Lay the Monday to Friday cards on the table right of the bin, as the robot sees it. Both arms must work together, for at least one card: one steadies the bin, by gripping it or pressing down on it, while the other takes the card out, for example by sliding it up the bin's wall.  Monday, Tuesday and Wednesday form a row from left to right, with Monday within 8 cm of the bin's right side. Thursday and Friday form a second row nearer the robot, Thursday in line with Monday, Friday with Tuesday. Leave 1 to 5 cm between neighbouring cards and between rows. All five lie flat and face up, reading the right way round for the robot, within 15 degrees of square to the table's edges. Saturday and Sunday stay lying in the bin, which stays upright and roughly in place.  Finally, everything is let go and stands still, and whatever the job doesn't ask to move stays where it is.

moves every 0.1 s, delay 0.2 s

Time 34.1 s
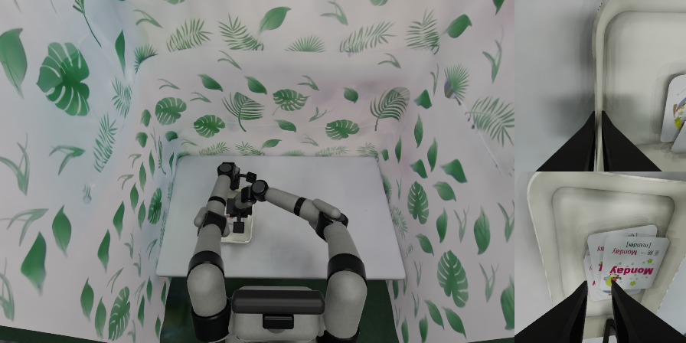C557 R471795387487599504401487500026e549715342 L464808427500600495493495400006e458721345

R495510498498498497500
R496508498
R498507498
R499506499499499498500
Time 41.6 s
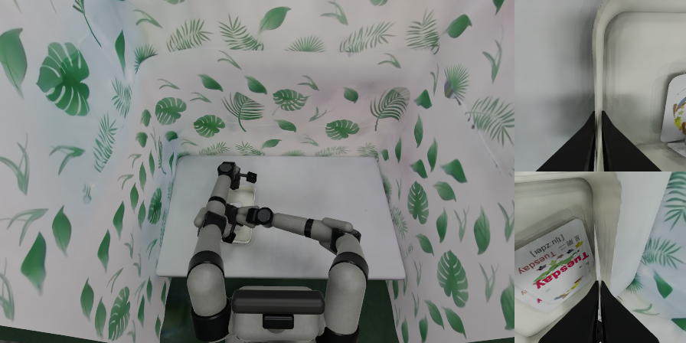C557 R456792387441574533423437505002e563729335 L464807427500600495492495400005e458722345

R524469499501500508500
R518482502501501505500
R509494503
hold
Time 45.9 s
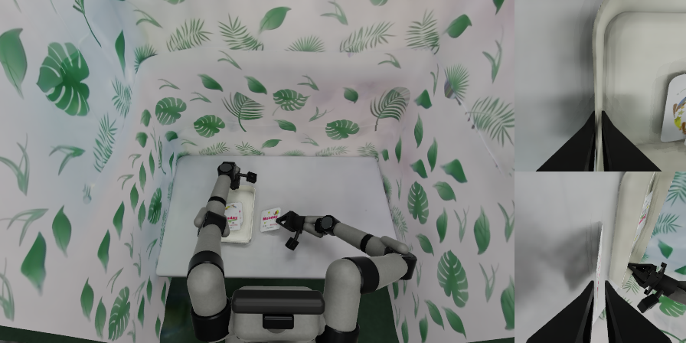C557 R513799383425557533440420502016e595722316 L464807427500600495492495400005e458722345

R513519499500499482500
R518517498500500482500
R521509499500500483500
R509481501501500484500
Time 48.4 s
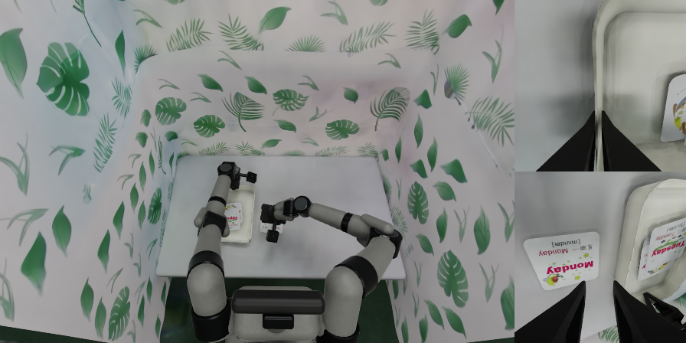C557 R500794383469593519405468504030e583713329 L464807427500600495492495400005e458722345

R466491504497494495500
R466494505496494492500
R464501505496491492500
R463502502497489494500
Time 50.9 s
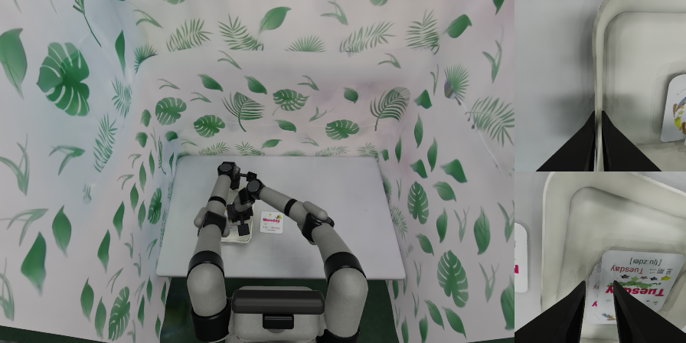C557 R473803386495600499402495480030e539719342 L464807427500600495492495400005e458722345

hold
R496506501500498498500
R491512502501496496500
R490512499500498497500
R490507496
R496503499499500502494
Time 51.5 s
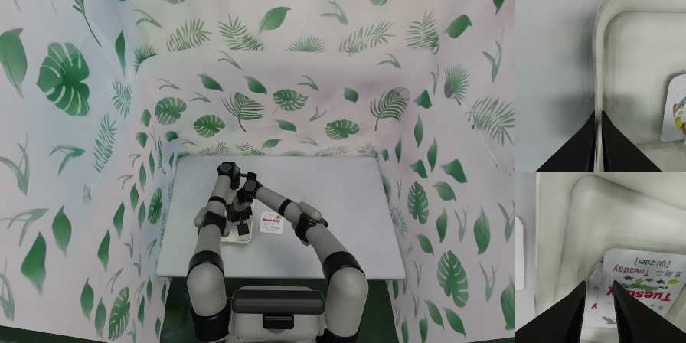C557 R472806387499600500403499477030e534719342 L464807427500600495492495400005e458722345

R501503501499500502494
R495503501499500505492
R489503501498500507495
R488504495498506505500
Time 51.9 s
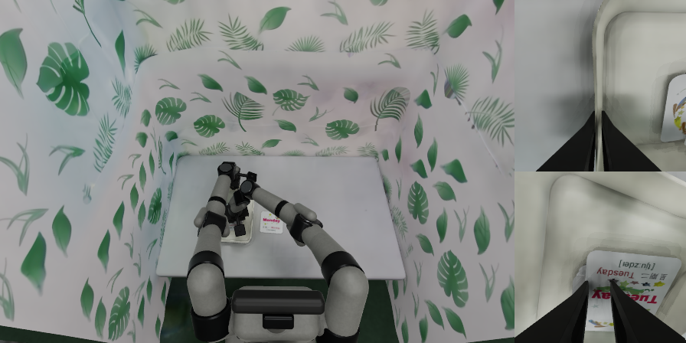C557 R469807387495600500403495476023e531719341 L464807427500600495492495400005e458722345

R488504489499511501500
R490504489500513499500
R496504494500514498500
R499504496500508498500
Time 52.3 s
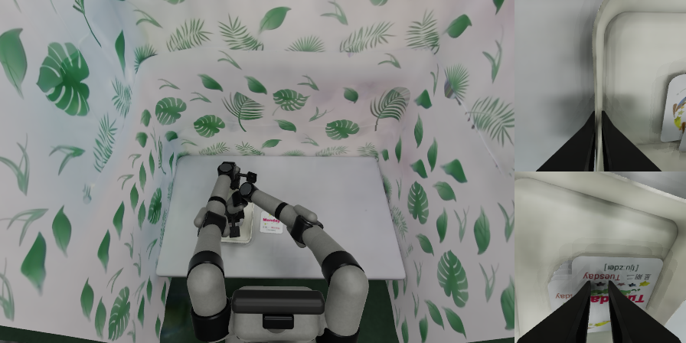C557 R462806385487599499402487485019e532721341 L464807427500600495492495400005e458722345

R501502498500503499500
R502500500
R503500501
R503498501
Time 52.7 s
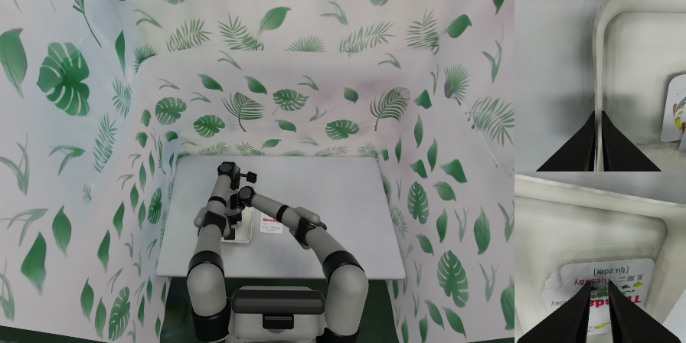C557 R460806384487599500401487493019e535723340 L464807427500600495492495400005e458722345

R503497501
R503496501
R504495502
R505492503504501500500
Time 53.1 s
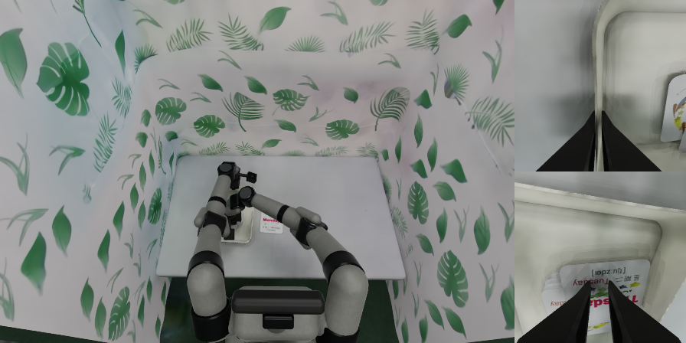C557 R460805383486599499401486494019e536723340 L464807427500600495492495400005e458722345

R506490502506502503500
R506491501511503505500
R506493502515505505500
R503494500517506505500
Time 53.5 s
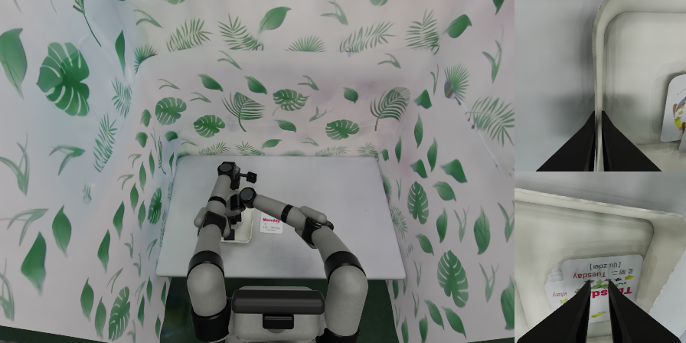C557 R460802382483598505402484493019e542723341 L464807427500600495492495400005e458722345

R502493502517509505500
R502493502511512504500
R500494501505513504500
R500495501501512507500
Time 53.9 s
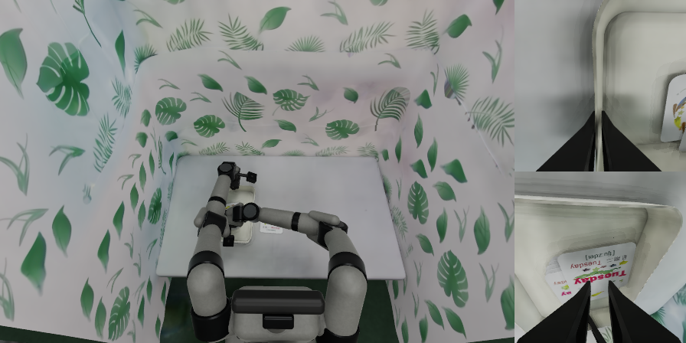C557 R459798383477593528403477498019e552724339 L464807427500600495492495400005e458722345

R501497499500510510500
R502497500500503513500
R501497501501496515500
R500497500500496515500
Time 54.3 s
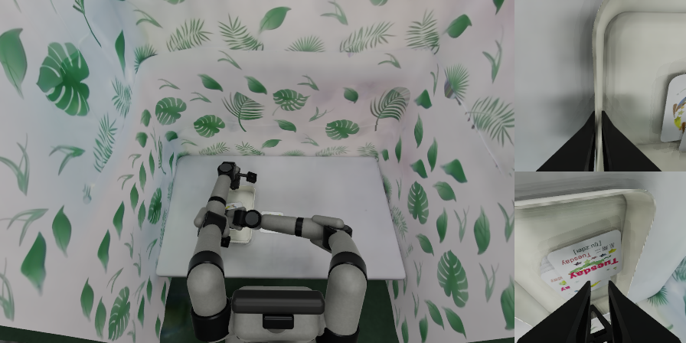C557 R458794383470589534407465509019e556727337 L464807427500600495492495400005e458722345

R497496502500499514500
R494498499499500514494
R494500498499499513494
R497501499499500509491
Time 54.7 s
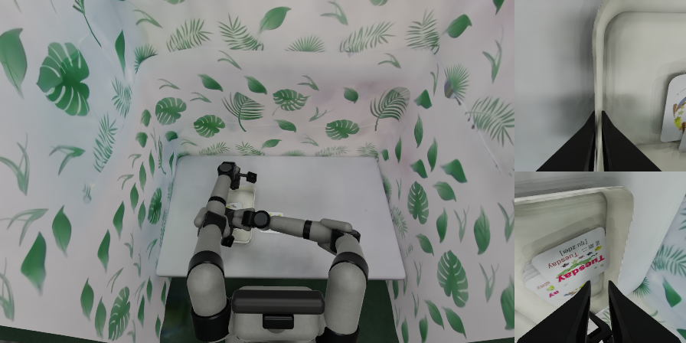C557 R456793383451580534416446505018e562730335 L464807427500600495492495400005e458722345

R497502500500500506492
R499501501500500503494
R502501501
R508489500500501502500
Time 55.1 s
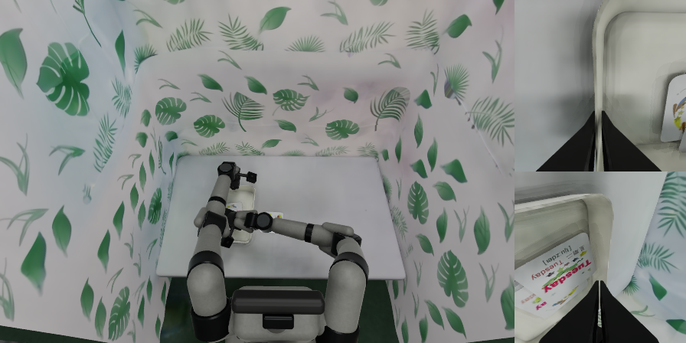C557 R453792382440573533423436504001e563733333 L464807427500600495492495400005e458722345

R515478500500501504500
R522472499500501507500
R528472502501501507500
R521486502500502503500
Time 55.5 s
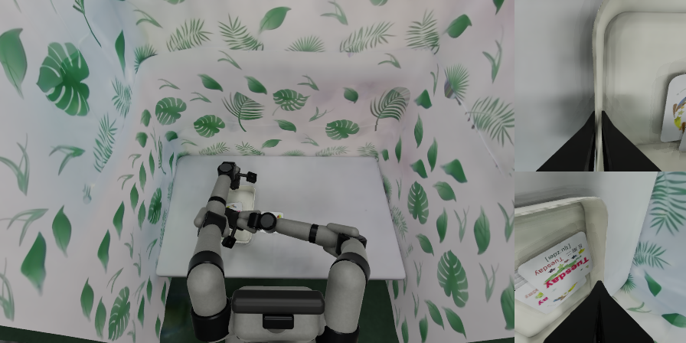C557 R456787381437570533427432504000e568732332 L464807427500600495492495400005e458722345

R510497503
hold
hold
hold
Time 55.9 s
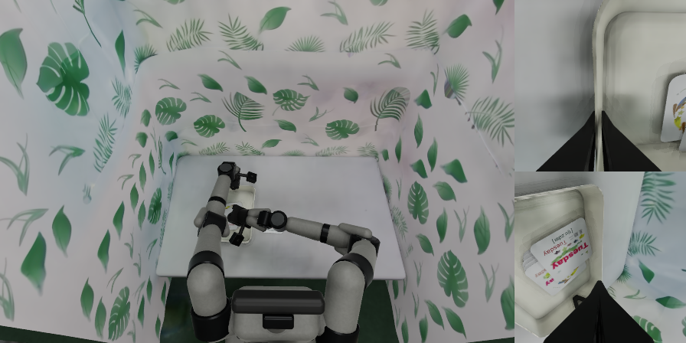C557 R462782381434567534430429504000e575728330 L464807427500600495492495400005e458722345

hold
R509501504497500493509
R518502507495500486509
R520501510495498483514
R518502510495497483508
R514505507495496484510
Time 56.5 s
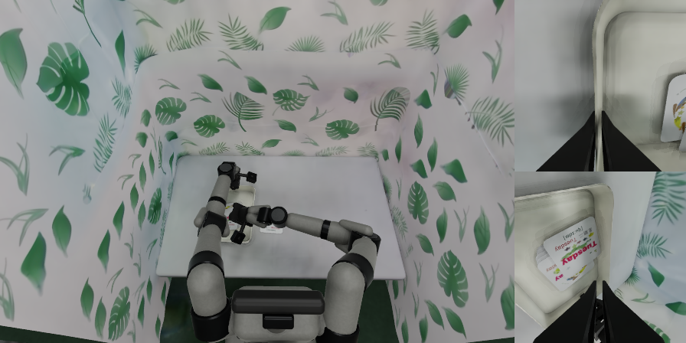C557 R466782382442576530423437508008e574725332 L464807427500600495492495400005e458722345

R510505504495495485507
R507506504495495485508
R506507504495494485505
R503507504496493487506
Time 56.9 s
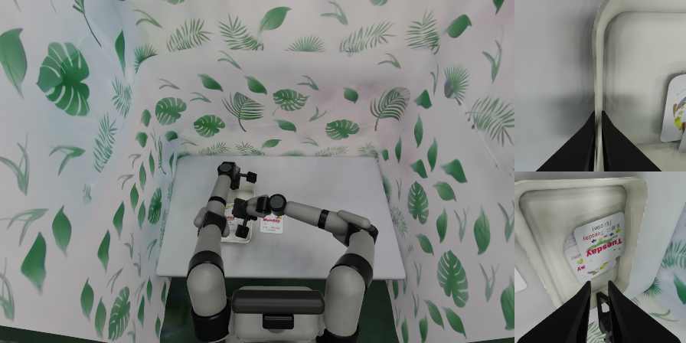C557 R472784385459589521410456508020e571719336 L464807427500600495492495400005e458722345

R502508503496493488500
R501510502496493488500
R499510502496492488500
R495515501496491489500
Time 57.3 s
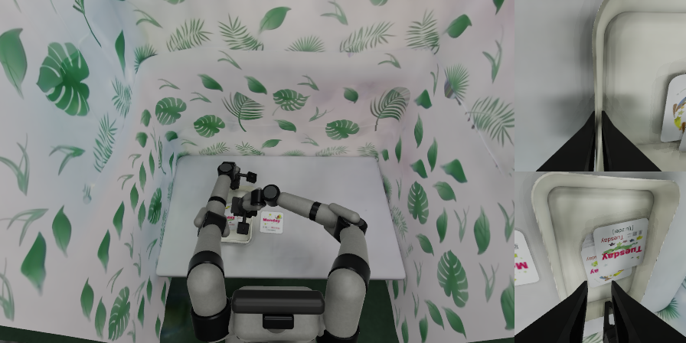C557 R474788386474596511404474503026e562716339 L464807427500600495492495400005e458722345

R492518500496491491500
R493514498498493495500
R493512497498495497500
R494514497498495497500
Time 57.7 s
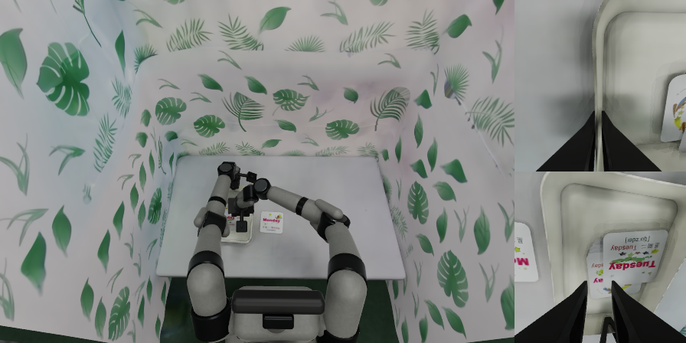C557 R472794387486599504401487494026e550716342 L464807427500600495492495400005e458722345

R497515498498496497500
R494510496499496498500
R495508497499497498500
R497508498499497498500
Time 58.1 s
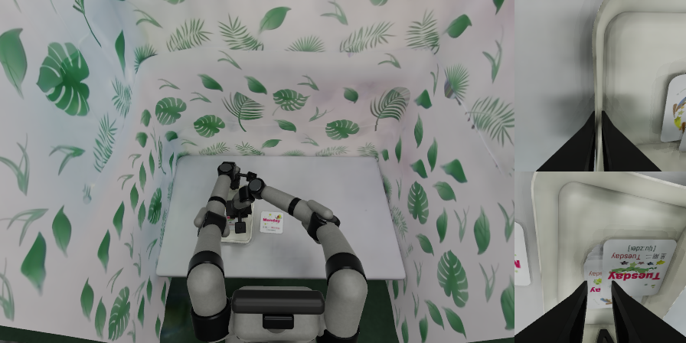C557 R471798387491600502401491489026e543718342 L464807427500600495492495400005e458722345

R498507498499497499500
R497507497
R497506497499498500500
R498507497498498499500
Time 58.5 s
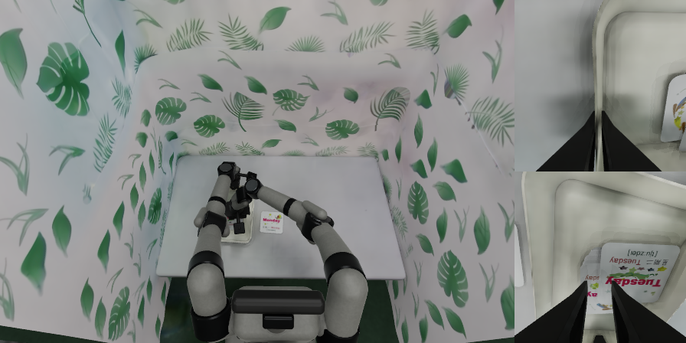C557 R470801387494600501401494485026e539718342 L464807427500600495492495400005e458722345

R499505498
R498503497
R499502497
R500502498
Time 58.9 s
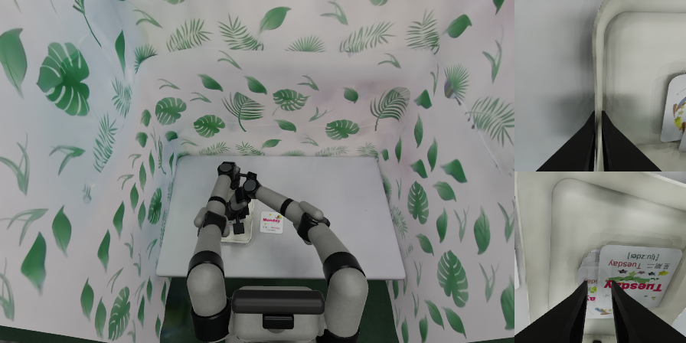C557 R469802387495600500401495484026e537718342 L464807427500600495492495400005e458722345

R501502498
R501502498
R501502499
hold
hold
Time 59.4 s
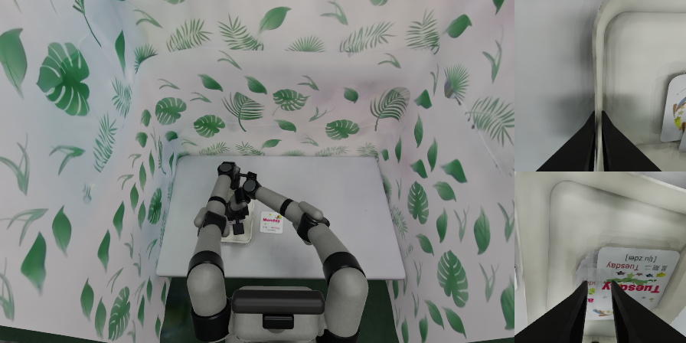C557 R469802387494600499401494484026e536719342 L464807427500600495492495400005e458722345

hold
hold
R498507500501498498500
R496514499501497496500
R494514497500498498500
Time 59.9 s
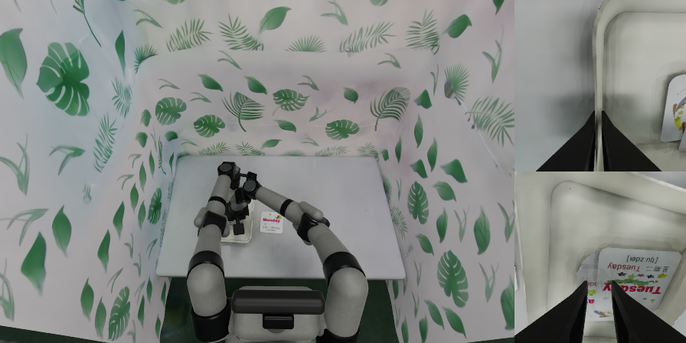C557 R470803387495600500402495483026e536719342 L464807427500600495492495400005e458722345

R492509497
R498505500500500501494
R500504499499500502494
R498504499498500505495
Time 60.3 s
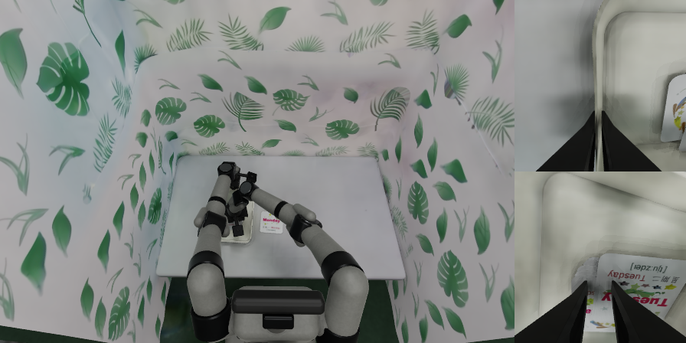C557 R468807387497600500402497481025e531720341 L464807427500600495493495400005e458722345

R495503499498500507500
R494503496499504505500
R493503495500507502500
R493503495500508500500
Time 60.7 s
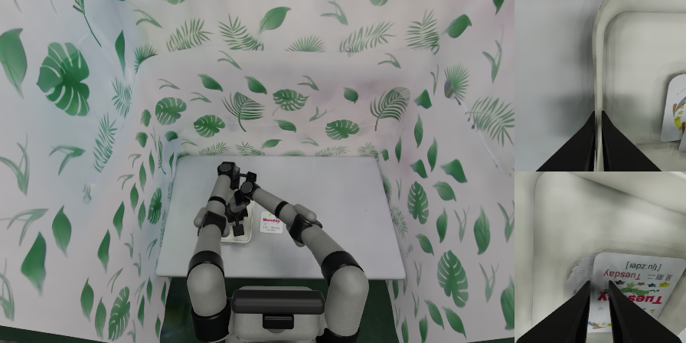C557 R467807387491600499402491481020e531720341 L464807427500600495493495400005e458722345

R494503495499504500500
R495504494499504501500
R493503493499504501500
R492504492499505500500
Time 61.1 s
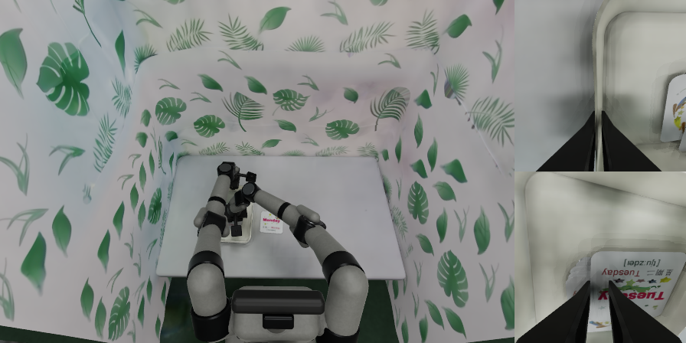C557 R466807387490600500401490488020e534722341 L464807427500600495493495400005e458722345

R491504491499505500500
R490504490499505501500
R492504491499503502500 L503499500
R494504491 L503499500
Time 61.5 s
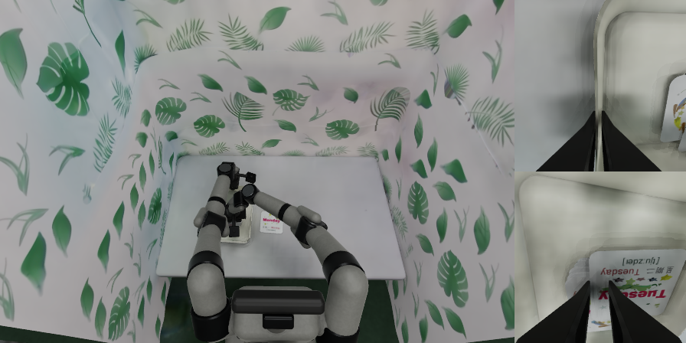C557 R466807387491600501401491494020e535723341 L463808427499600495493495400006e458722345

R494504492 L504500501
R494503493 L504500501
R494503493 L503498502
R495503493 L504499501
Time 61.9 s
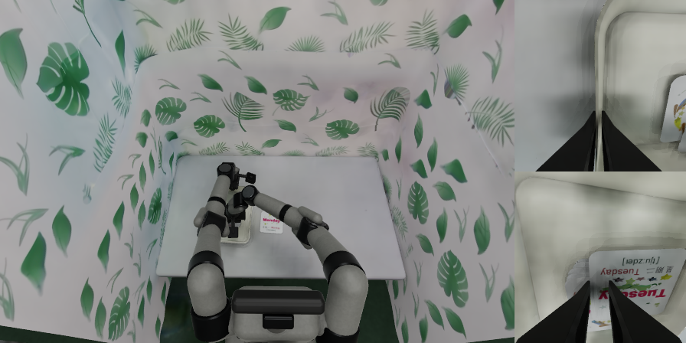C557 R465808386491600502401491496020e536723341 L463808427499600494493494400006e458722345

R495503494 L504500500
R495503494 L503501500
R494503494 L502501500
R494503494 L502499501
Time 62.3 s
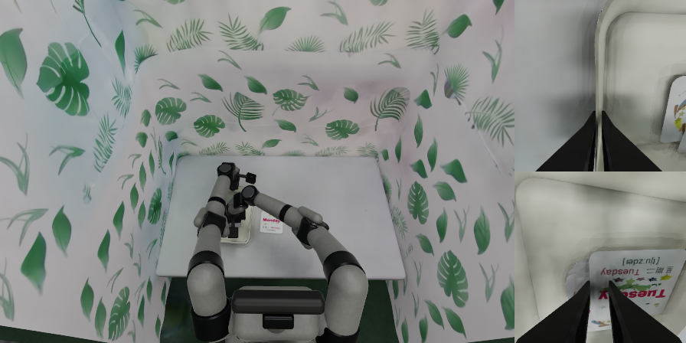C557 R465808386490600501401491496020e536723341 L464808427499600494493494400006e458722345

R494502494 L502498501
R493502494 L502499501
R494503494 L502501500
R494502494
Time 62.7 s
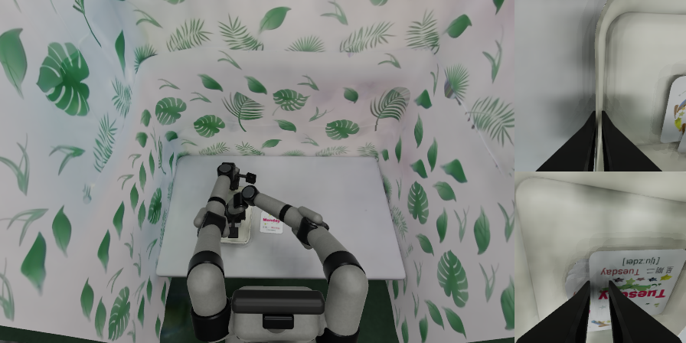C557 R465808386490600501401491496020e536723341 L464808427499600494493494400006e458722345

R493502494 L502499501
R494503494 L502499501
R494502494
R493502493
R494503494
R494501494
R492499494
R493498494
R493496494
R493493495
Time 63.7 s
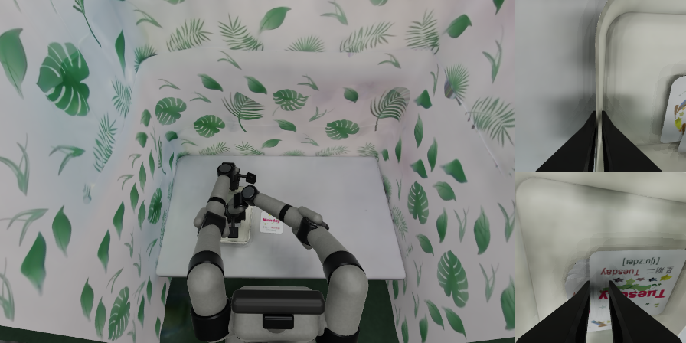C557 R465808386490600501401490496020e537723341 L464808427499600494493494400006e458722345

R494492497
R494490499 L498501499
R494490499 L496501499
R495488499503500503500 L496501499
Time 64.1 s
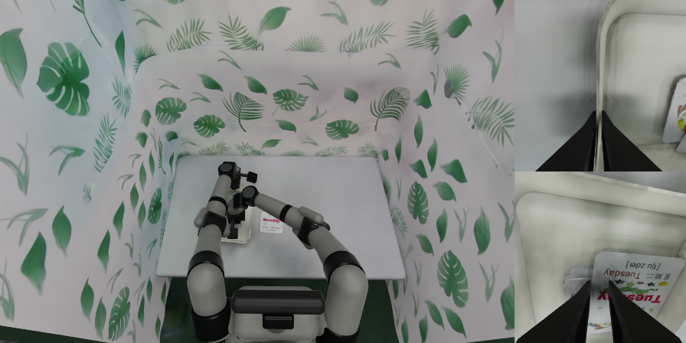C557 R465807384490599500401490496020e538723341 L465807427500600495492495400006e458722345

R495487498506500505500 L496501498
R494487498511502507500 L496501499
R494487498515503508500 L497502499
R493487497517505508500 L497502499
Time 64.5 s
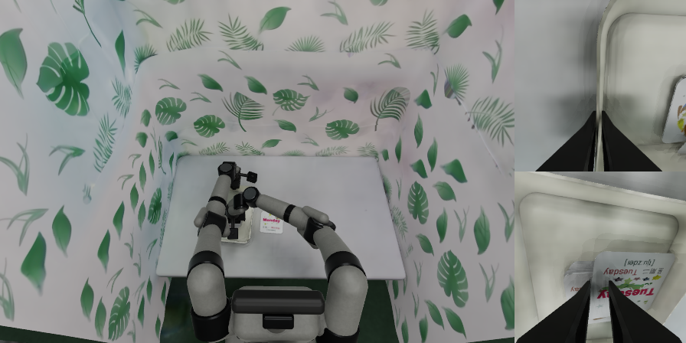C557 R464803384487599506401487496020e543723340 L465807427500600495492495400006e458722345

R493488496517507507500 L499501498
R493490497511510506500 L499501498
R493490499505512506500
R492491497501511509500 L497500500
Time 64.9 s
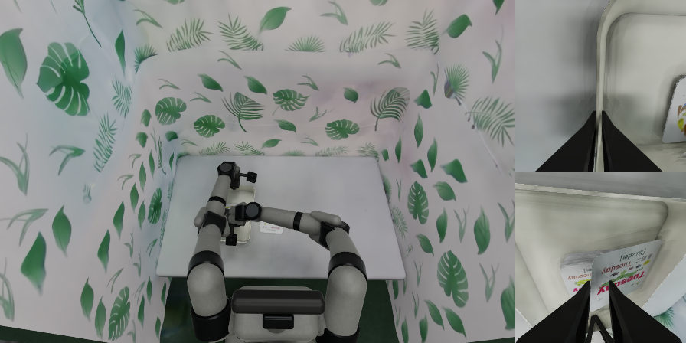C557 R463799384481594529402480500020e553725339 L465807427500600495492495400006e458722345

R492490498501509512500 L498500500
R495493498501502515500 L498501500
R500496501501496516500 L498501500
R500496503501496515500 L499502498
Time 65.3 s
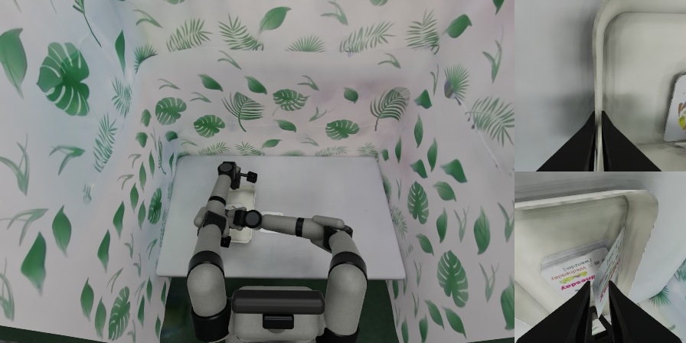C557 R458795382470589534407465510020e557728337 L465807427500600495492495400005e458721345

R497495502500499514500 L499502498
R493497498499499514494
R492498497499499514494 L497500501
R495500499500500509490 L498500500
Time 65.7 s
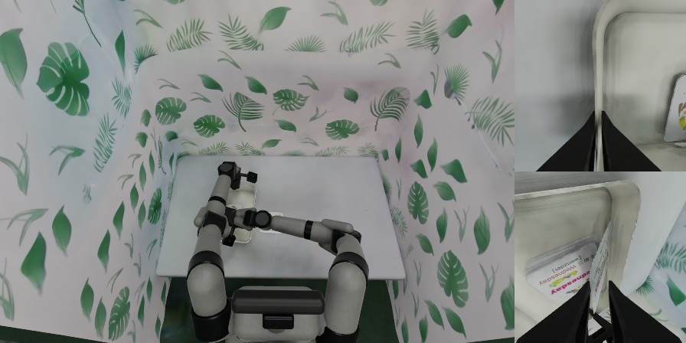C557 R457793384451580534416446506018e563730334 L465807427500600495492495400005e458722345

R497501500500500505492
R498499501500500503494
hold
R507488500500500503500
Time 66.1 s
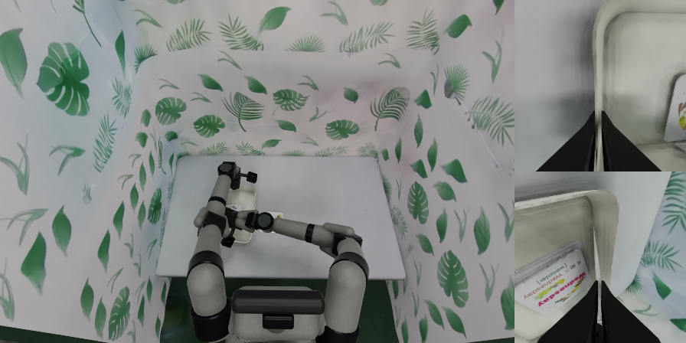C557 R455793383442574534423437505003e564733333 L465807427500600495492495400005e458722345

R512475499500500505500
R518468497500500508500
R524469498501500507500
R519485500501501503500
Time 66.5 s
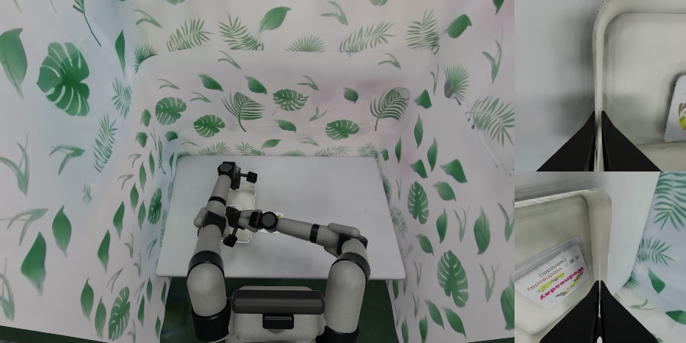C557 R457787382437570533427432505001e568732332 L465807427500600495492495400005e458722345

R509496502
hold
hold
hold
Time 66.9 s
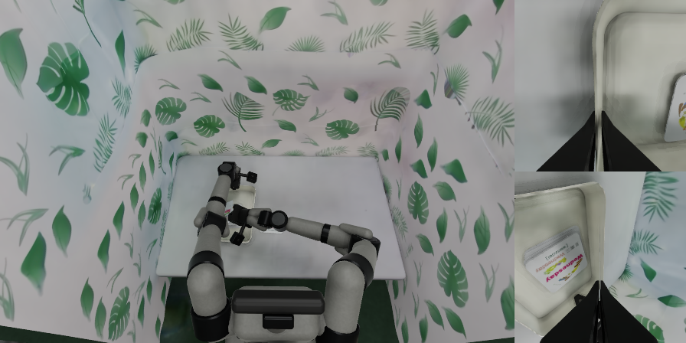C557 R463782382435567534430429505001e575729330 L465807427500600495492495400005e458722345

R499498500
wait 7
R515500499500500501500
R530500497500499503500
R541503497499499503500
R543506496499499502500
